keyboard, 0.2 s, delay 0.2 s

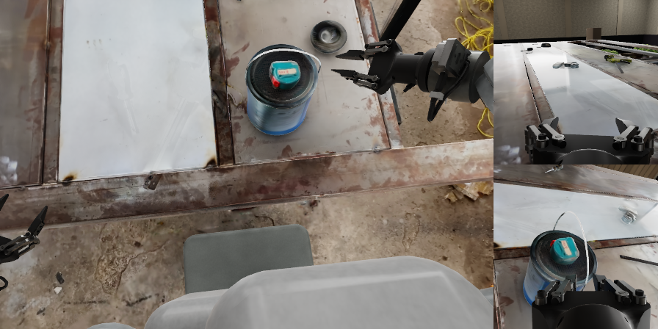R 182 601 390, -64 61 47, 29 -37 88, 28. L -459 711 133, 27 26 93, 96 1 -28, 89. Camera 848, 0 96 29, 100 0 0

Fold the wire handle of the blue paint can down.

R> a40 r4 w21 i2 q5 l2 x25
